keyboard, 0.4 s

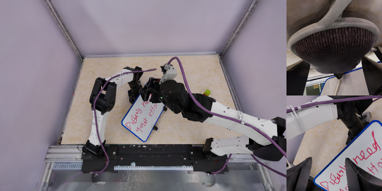R -6 538 330, -54 36 76, 79 52 31, 55. L -42 840 419, 28 93 -23, 95 -23 23, 87. Camera 861, -4 87 49, 100 4 0

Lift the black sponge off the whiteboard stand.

L> a1 f1 k1 j2
